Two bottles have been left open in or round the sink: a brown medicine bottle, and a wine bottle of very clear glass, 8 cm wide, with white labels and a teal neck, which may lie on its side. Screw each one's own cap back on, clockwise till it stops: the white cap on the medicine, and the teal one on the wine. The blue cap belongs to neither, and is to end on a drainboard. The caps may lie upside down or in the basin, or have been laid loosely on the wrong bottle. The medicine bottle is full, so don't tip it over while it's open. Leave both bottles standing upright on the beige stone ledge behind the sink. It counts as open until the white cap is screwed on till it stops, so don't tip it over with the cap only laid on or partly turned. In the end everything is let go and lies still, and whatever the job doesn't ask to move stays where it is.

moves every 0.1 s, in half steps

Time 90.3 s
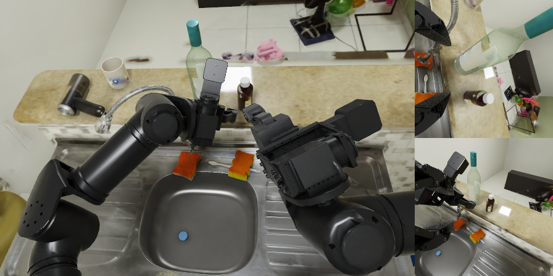C553 R511628347482565573535574442055e594607280 L485664400501563577595523480093e422632302

hold
hold
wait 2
L491530495496500499500e490512498
L466610477485498494500e463542485
L433714443471494492500e430578466
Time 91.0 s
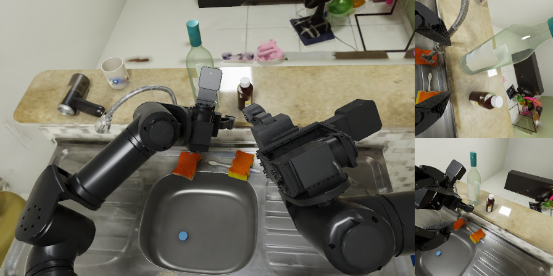C553 R511628347482565573535574442055e594607280 L483671399502566575596519480093e420635301

L401796395456490492500e409600443
L435696419469494497500e441564458
L427698388467494495500e435560445
L416734331460490488500e413564418
L419688363467492499500e438546437
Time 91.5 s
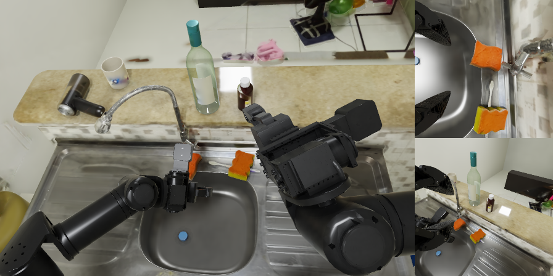C553 R511628347482565573535574442055e594607280 L461735368503588548599505484093e399654286

L438646360471494496500e448530439
L443630351473490492500e444524434
L436622358474492500500e455518442
L478548437490498500500e482506476
L498508486
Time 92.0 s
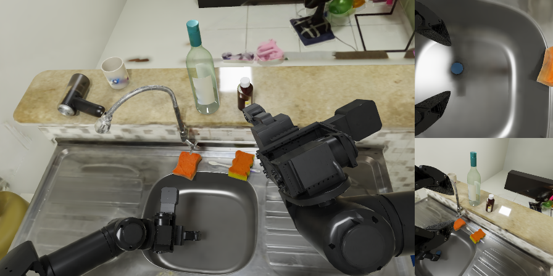C553 R511628347482565573535574442055e594607280 L451757343504594534599500489093e390659275

hold
hold
hold
L498510500500500498473
L498518502500500500473
L494526503498498502464
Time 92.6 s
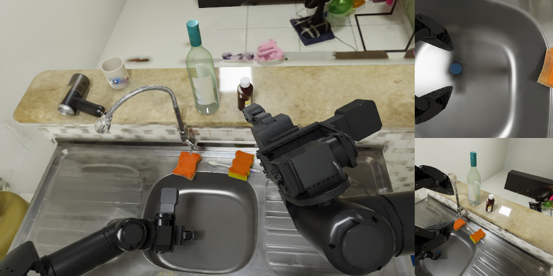C553 R511628347482565573535574442055e594607280 L450759344504594534599500489070e390659275

L501528504498500500477
L501530506500500500489
L501530504
L500528502
L501524504
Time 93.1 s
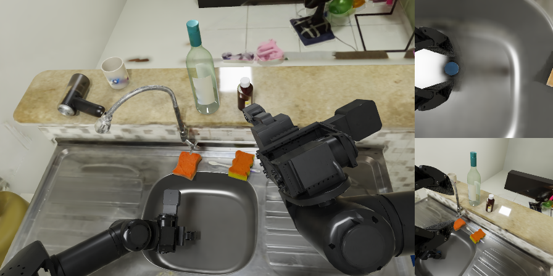C553 R511628347482565573535574442055e594607280 L451765346504594534599500489053e393662276

L500514502498500500460
L500506498498500500460
L500502498500500500460
L500502500500500500472
L500502498500500500472
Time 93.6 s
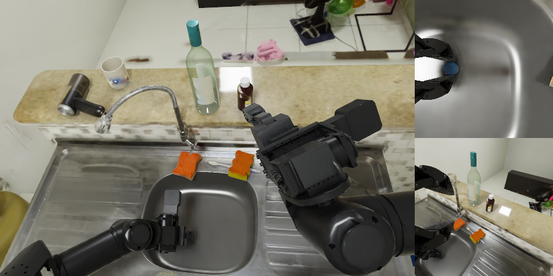C553 R511628347482565573535574442055e594607280 L451767346504594534599500489029e394662277

L500502498500500500472
L500490498
L500478498
L498468502
L501466506
L501468506
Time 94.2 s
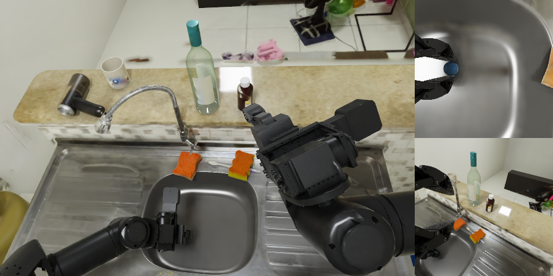C553 R511628347482565573535574442055e594607280 L451761345504594533599500489029e392660276

L501468504
L499466504
L499466504
L499466504
L499468504
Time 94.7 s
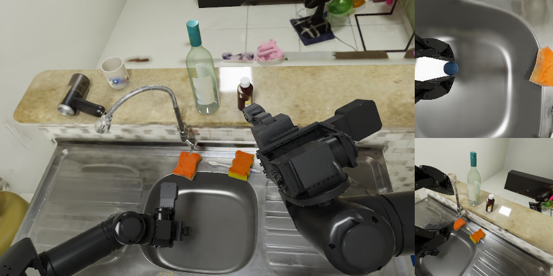C553 R511628347482565573535574442055e594607280 L451754345504594533599500489029e390658276

L499468504
L501474504
L501474504
L501470504
L499466506
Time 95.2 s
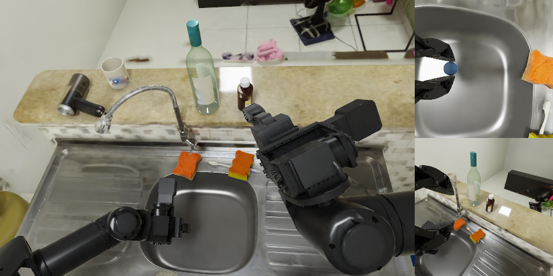C553 R511628347482565573535574442055e594607280 L451747345504594533599500489029e389655276

L499466504
L499466504
L499466504
L499466504
L499474504
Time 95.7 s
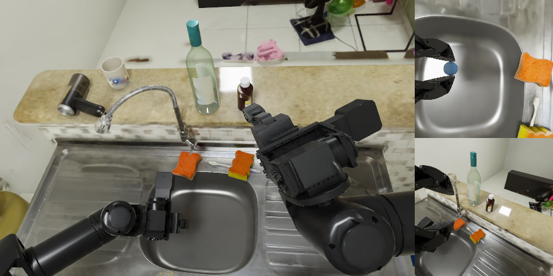C553 R511628347482565573535574442055e594607280 L451740345504594533599500489029e387652275

L501474504
L500472502
L499466504
L499468504
L499480504
